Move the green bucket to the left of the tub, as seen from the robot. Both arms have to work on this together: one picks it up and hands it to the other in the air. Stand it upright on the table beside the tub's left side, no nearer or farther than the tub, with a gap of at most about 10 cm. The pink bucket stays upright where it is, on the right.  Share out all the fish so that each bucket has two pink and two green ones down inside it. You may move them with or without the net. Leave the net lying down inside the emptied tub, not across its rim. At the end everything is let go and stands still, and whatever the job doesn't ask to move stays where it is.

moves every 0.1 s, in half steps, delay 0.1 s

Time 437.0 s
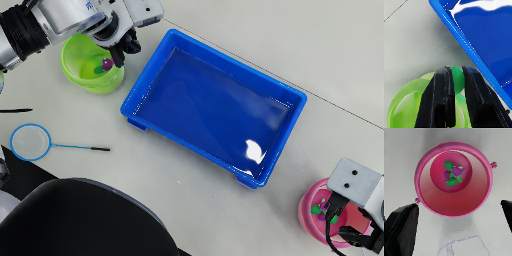C575 R563645256491599508559499581079e554588210 L475654329529595514539501408013e434598293

L459504507494490496500
L450502511494488496500
L468504507497494499500
L476508505497494499500
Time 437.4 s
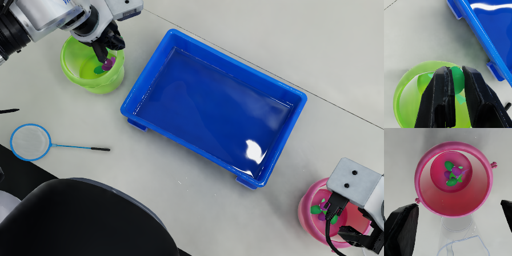C575 R563645256491599508559499581079e554588210 L469654331531594513544497410013e430597292

L473510504497494499500
L471510505497492499500
L475510503497494499500
L479510501
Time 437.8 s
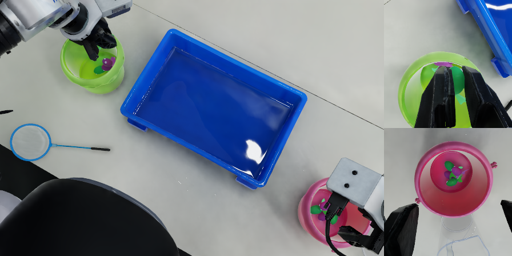C575 R563645256491599508559499581079e554588210 L465654331532594513547496412013e428597291

L479508501498496501500
L478508504498494501500
L478510504498494501500
L483508502
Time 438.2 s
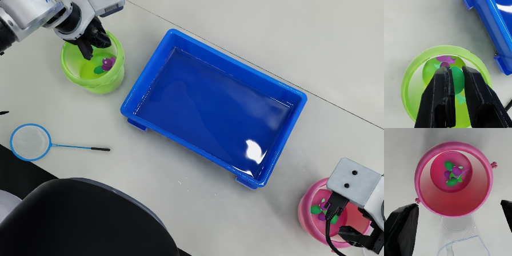C575 R563645256491599508559499581079e554588210 L462655332532594513549495413013e427597290

L488506499
L493506499
L495506498
L495508498
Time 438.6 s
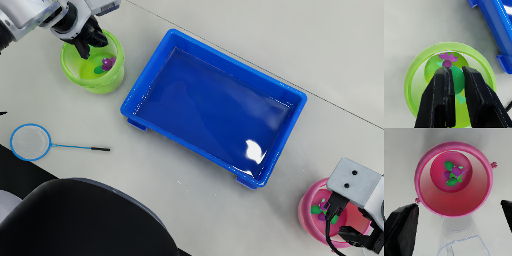C575 R563645256491599508559499581079e554588210 L461655332532594513550495413013e427597290

L495506498
L496504500
L497502499
hold
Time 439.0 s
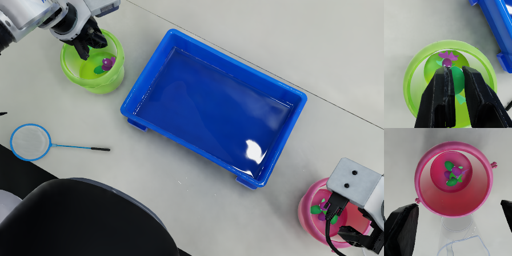C575 R563645256491599508559499581079e554588210 L461655332532594513550495413013e427597290

hold
hold
hold
L502522499
L503546501
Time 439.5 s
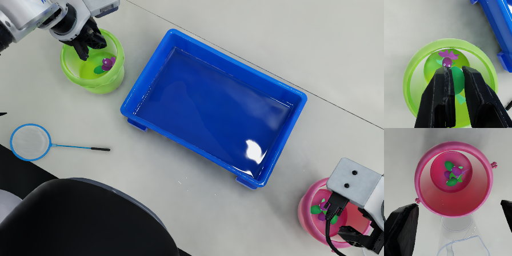C575 R563645256491599508559499581079e554588210 L460656332531594512550495414013e427598290

L505562502
L508562503
L505556502
L502550504
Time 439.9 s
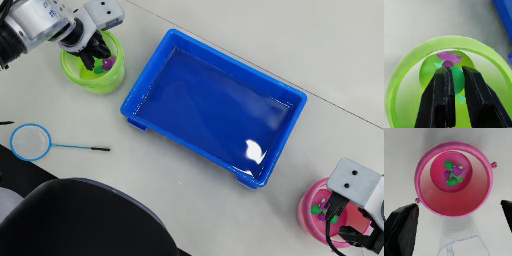C575 R563645256491599508559499581079e554588210 L460667332531594512550495414013e428603291

L501536502
L499522503
L499512503500500500514
L500506500500500500513
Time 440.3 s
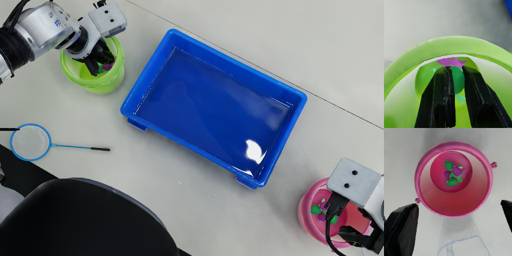C575 R563645256491599508559499581079e554588210 L461672332532594513550494414015e429606291

L499504498500502500508
L499504498
hold
L496502500
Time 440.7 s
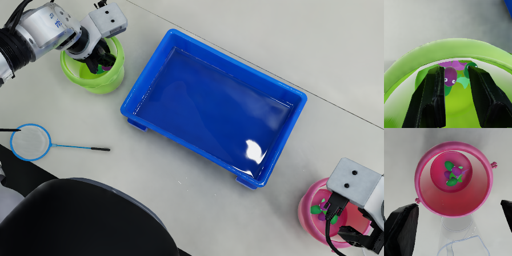C575 R563645256491599508559499581079e554588210 L461673332533594513550494414025e429606291

L499480498
L499458498
L501440497
L505436496
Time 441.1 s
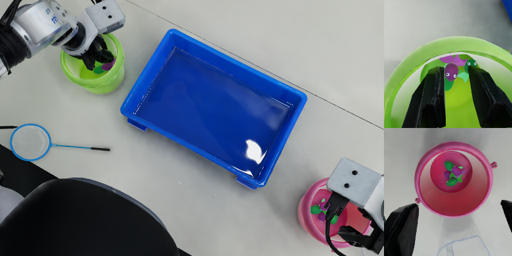C575 R563645256491599508559499581079e554588210 L460668333532594514550496413025e428604291

L505434496
L503432496
L503456496
L503482496
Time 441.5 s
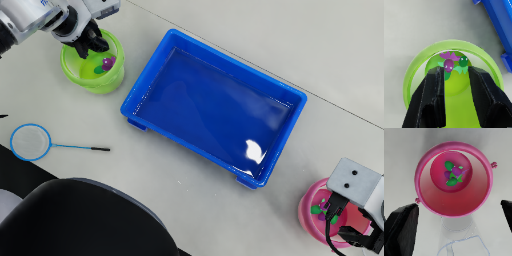C575 R563645256491599508559499581079e554588210 L461657333532594513550495413025e427598290

hold
L503496501
hold
hold
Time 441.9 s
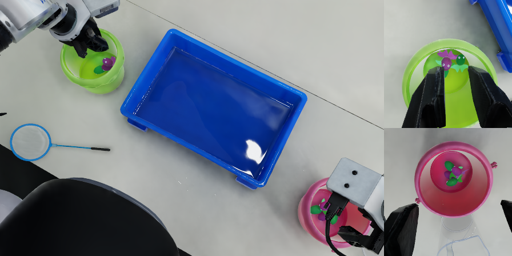C575 R563645256491599508559499581079e554588210 L461656332532594512550494413025e426597290

hold
hold
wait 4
L485500492500512500500
L471498481500524500500
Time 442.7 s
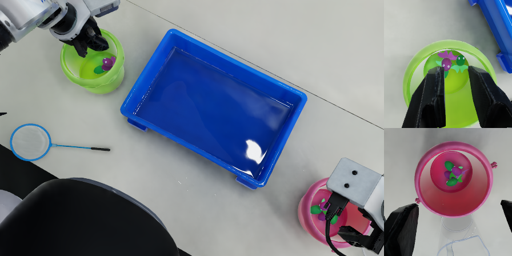C575 R563645256491599508559499581079e554588210 L461655332532594512549494413025e426597289

L459500471502538499500
L455504462500544500500
L454502460500548500500
L454502460500550500500
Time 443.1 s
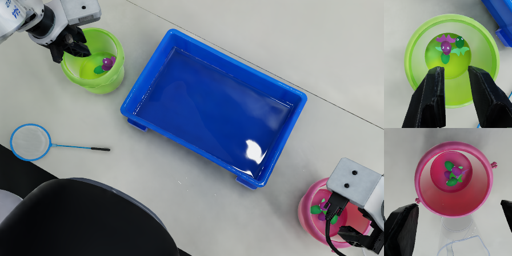C575 R563645256491599508559499581079e554588210 L453654328535593507531495405025e420595285

L453502458499550498500
L451502457501550497500
L454506451501550497500
L454508451501548497500
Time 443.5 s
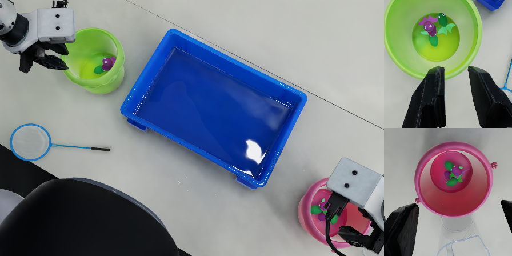C575 R562645256491599508559499581079e554588210 L444654321537593497503496400025e414593280

L457514447499548498500
L454520446499548498500
L451524444499546498500
L451526444499546498500
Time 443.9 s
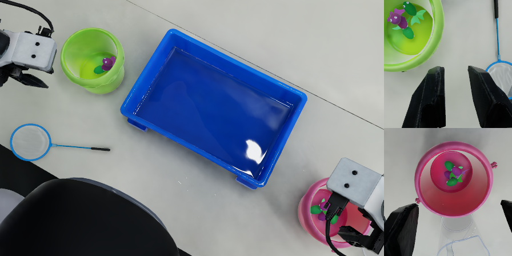C575 R562645256491599508559499581079e554588210 L437656312535593488474497404025e412592276

L453524443499546498500
L450524442501544497500
L450524437499544498500
L449524436500544500500
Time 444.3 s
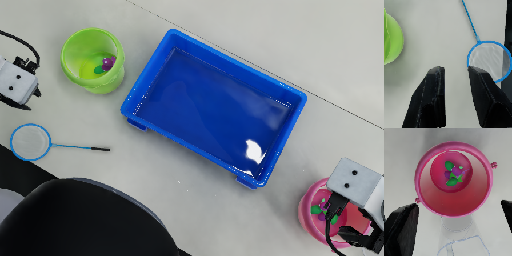C575 R562645256491599508559499581079e554588210 L429660303532592479447499415025e411593275

L453522438500542500500
L456520441498536501500
L460518448496528502500
L471512463495516503500
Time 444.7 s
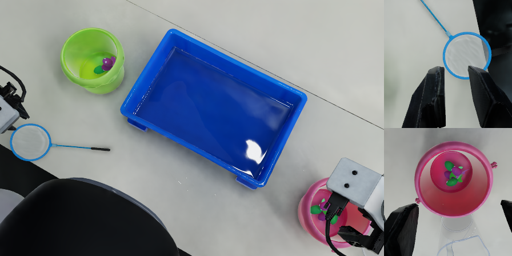C575 R562645256491599508559499581079e554588210 L423663295527593474428502431025e410593275

L474512468495512503500
L476512469496510502500
L475512467495512503500
L479510470495510503500
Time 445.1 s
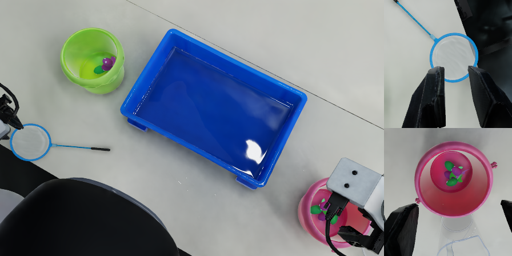C575 R562645256491599508559499581079e554588210 L420665291525593472421502438025e410594274

L478508473495508503500
L481508474495508503500
L481508474496508502500
L482508476495506503500
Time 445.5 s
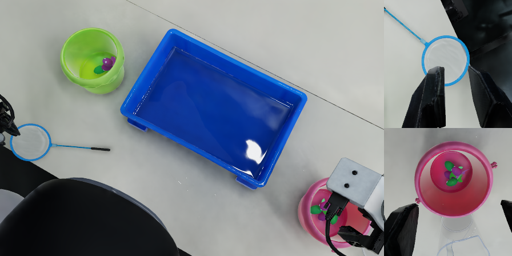C575 R562645256491599508559499581079e554588210 L418666288523593470417503444025e410594274

L484506476495502503500
L486502485495498504500
L489502486495496504500
L487502486495496504500
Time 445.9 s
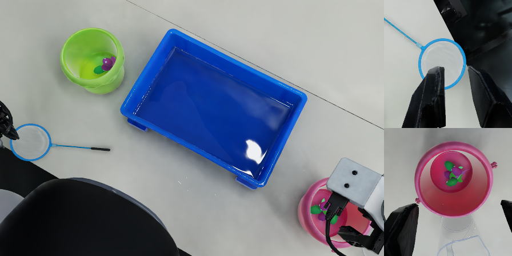C575 R562645256491599508559499581079e554588210 L418666287522593469415503447025e410594274

L488502488495496503500
L491502491
L495502494
L500502496
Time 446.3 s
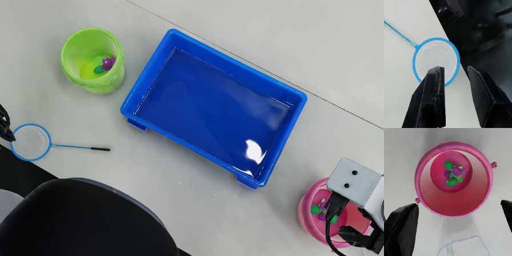C575 R562645256491599508559499581079e554588210 L416666286522592469416501445025e410594274

hold
hold
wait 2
L496528497
L491554495
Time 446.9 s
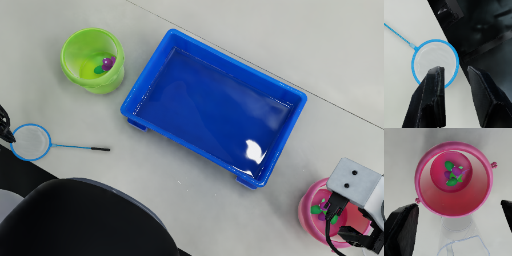C575 R562645256491599508559499581079e554588210 L417667286522592468416501445025e410595275

L488566497
L485560501
L488542503
L488526503
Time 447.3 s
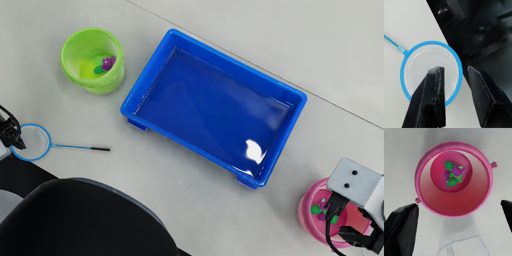C575 R562645256491599508559499581079e554588210 L417678285523591467416502445025e411601277

L490510503502500504475
L492504502502500504475
L494500501502500504488
L494502501502502504492
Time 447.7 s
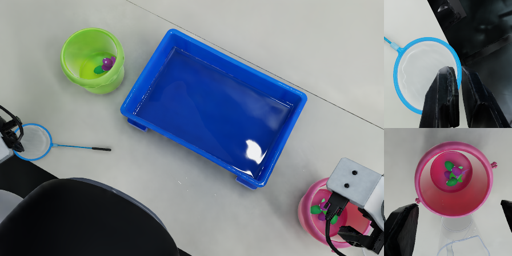C575 R562645256491599508559499581079e554588210 L417680285524592468417502445009e412604278

L491502500502502504493
L491502500500502504493
L491482500
L491462500
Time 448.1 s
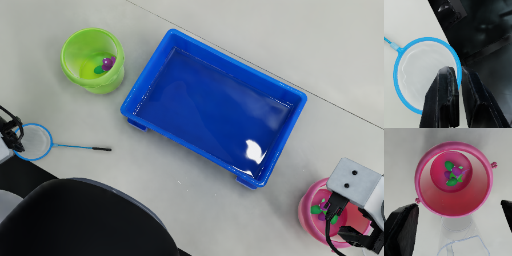C575 R562645256490599508559499581079e554588210 L416679285523592468416502445009e411603277

L497446499
L505440497
L505438496499500498495
L508440494
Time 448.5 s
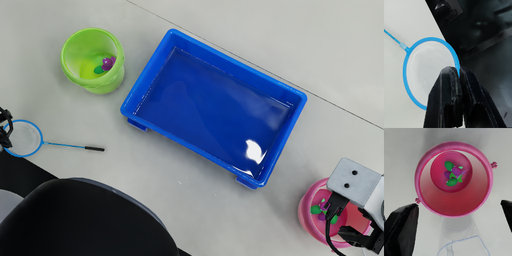C575 R562645256490599508559499581079e554588210 L414670286520593469416499445004e410596275

L509460496
L513480498499500494500
L511494499499500494498
L510494502
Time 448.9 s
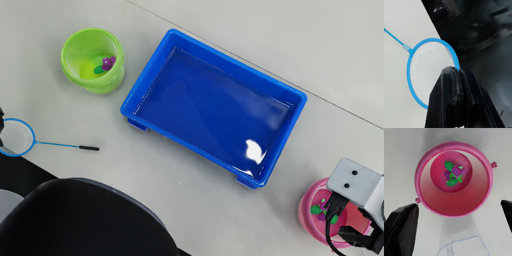C575 R562645256490599508559499581079e554588210 L414665285519593468416499445004e409592273

L510496502
L510496502
L507498501
L504498503
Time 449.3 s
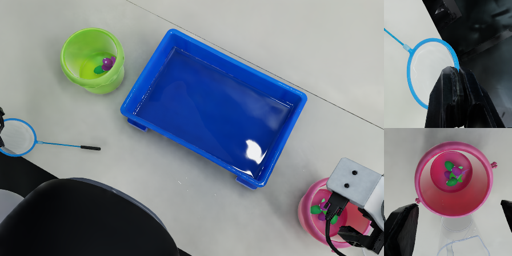C575 R562645256490599508559499581079e554588210 L415664285521592468416500445004e409592273

L501498502
hold
hold
hold
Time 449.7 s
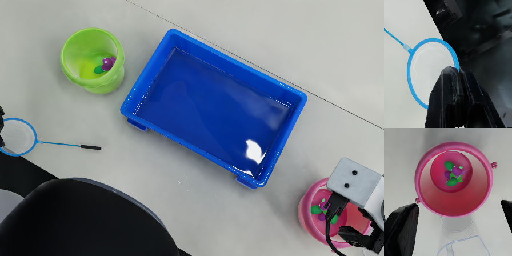C575 R562645256490599508559499581079e554588210 L415664285521592468416500445004e409592273

hold
L514484506
L526468512
L543452519500500496498
L549446523
L554442525499502494498
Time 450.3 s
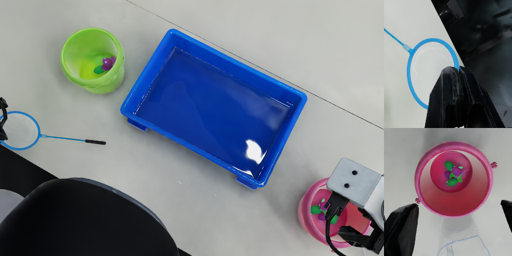C575 R562645256490599508559499581079e554588210 L419658287521592468416501446004e409590272

L557442526499502494498
L564452527499502494498
L568460530499500494498
L575478531499500494498
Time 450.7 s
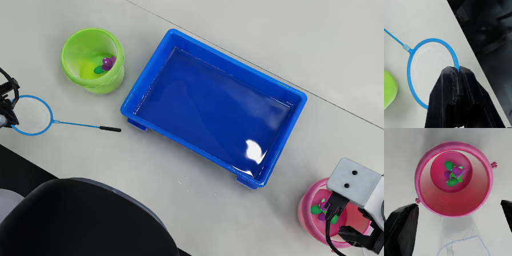C575 R562645256490599508559499581079e554588210 L428649292522592467415502447004e409588271

L581492530498502492498
L582502527499502494498
L581504525499502494498
L581506525500502496498
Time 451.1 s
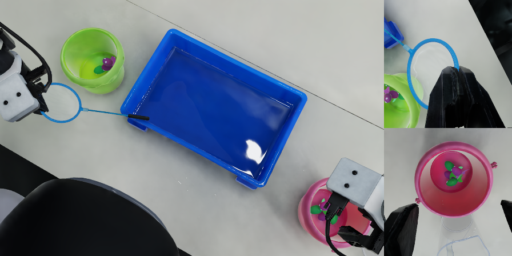C575 R562645256490599508559499581079e554588210 L441648296525591466415504448003e411591275

L578506525502502495498
L580506524
L583504520502504495498
L585504519502502495498
